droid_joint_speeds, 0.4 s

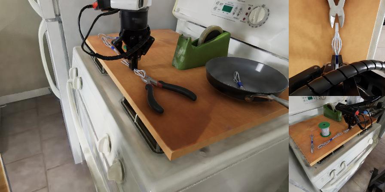R joints 6 -2 1 -130 -1 128 106, 508 64 80, -1 -1 -100, -99 15 0, 8. Camera 175 -368 336, 55 62 -56, 77 -64 5

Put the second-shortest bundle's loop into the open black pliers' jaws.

[0.00, 0.00, 0.00, 0.00, 0.00, 0.00, 0.00, 1.00]
